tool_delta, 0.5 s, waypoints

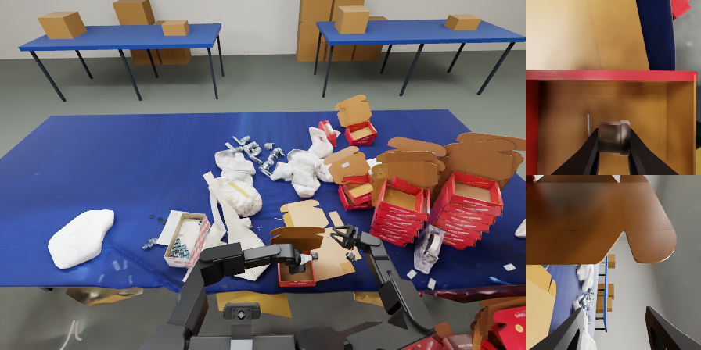R 305 946 571, -92 0 40, 0 -100 0, 50. L 164 1087 467, 43 90 2, 2 2 -100, 22. Camera 1146, -1 71 70, 100 2 0

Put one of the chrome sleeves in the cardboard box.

R500500500500500500501 L490500532500498498484
